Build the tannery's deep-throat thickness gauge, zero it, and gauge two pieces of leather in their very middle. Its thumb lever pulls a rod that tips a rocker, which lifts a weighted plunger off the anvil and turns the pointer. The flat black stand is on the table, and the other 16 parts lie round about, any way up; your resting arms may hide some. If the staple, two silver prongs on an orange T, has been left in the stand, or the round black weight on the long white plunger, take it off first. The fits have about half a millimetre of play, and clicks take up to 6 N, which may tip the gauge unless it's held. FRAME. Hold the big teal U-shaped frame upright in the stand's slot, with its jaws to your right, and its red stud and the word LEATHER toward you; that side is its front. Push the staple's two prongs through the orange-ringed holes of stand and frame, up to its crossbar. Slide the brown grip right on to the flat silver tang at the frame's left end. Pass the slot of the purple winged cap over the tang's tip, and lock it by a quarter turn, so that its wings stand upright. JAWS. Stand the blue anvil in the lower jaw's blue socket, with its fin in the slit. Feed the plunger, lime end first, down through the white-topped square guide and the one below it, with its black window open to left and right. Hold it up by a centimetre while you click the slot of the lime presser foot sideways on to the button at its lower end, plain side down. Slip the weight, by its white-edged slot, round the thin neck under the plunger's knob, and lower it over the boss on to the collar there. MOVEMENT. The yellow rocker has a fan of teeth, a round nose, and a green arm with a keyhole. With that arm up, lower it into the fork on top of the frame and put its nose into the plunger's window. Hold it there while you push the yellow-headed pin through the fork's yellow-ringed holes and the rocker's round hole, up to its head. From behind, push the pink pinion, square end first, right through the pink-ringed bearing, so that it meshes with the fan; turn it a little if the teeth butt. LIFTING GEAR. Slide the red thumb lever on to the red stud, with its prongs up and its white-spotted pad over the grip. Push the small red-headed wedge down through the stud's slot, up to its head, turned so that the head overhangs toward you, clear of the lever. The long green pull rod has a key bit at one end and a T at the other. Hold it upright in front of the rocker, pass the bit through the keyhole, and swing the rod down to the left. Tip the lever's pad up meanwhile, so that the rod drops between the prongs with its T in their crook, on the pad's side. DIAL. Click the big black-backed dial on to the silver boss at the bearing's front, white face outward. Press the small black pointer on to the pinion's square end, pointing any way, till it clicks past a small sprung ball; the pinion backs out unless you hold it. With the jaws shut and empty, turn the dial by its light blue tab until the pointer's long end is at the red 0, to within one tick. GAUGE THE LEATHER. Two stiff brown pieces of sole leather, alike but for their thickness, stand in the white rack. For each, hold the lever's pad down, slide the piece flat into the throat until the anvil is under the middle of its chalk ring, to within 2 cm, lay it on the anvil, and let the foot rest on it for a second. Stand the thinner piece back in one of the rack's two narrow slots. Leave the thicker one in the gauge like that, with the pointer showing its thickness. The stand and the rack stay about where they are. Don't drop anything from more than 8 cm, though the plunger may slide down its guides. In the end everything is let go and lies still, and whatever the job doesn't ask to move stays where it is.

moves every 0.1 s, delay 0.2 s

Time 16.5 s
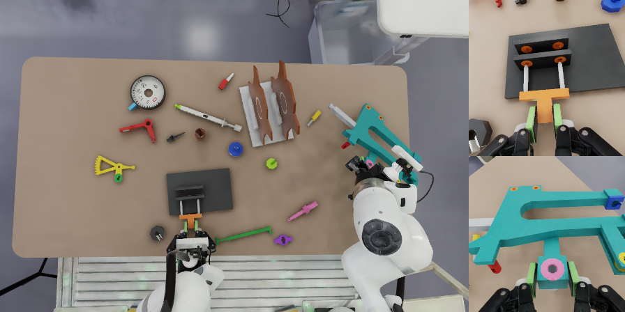C584 R605725263532585542577502436037e593614135 L483749221493569572600501509018e416617143

R502490503498500502490 L503499490
R501493502 L504499493
R500495502 L504498496
R500498501 L503499498
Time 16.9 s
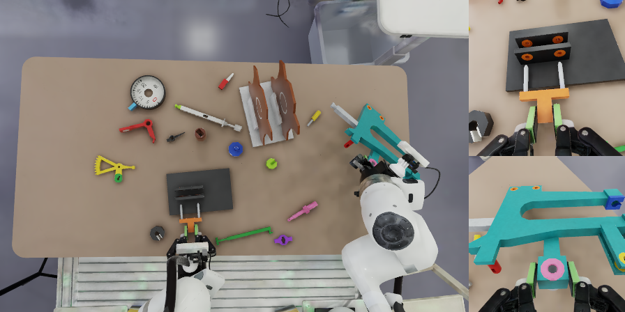C584 R605722264530587539577502437037e594614134 L483749218493569572600501509018e416617141

R500498501 L503499498
R500497501 L503499498
R500498501 L503499498
L503499498
hold
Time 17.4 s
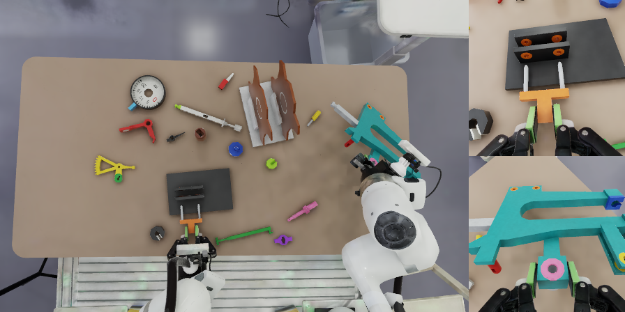C584 R605721264530587540577502437037e594614134 L483749218493569572600501509018e416617140

hold
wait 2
R496494497
R491488493
R483478487
